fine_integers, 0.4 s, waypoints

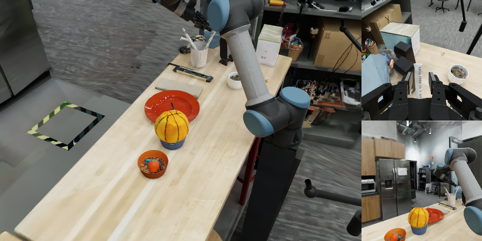R 508 -374 237, -77 -32 -56, -38 92 0, 29. Camera -32 1098 1051, 31 -66 -68, -90 -43 0
50786,-37361,23666,4210,-21284,2236,2934

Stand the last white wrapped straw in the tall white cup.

51148,-37190,24266,4280,-21597,2166,3024
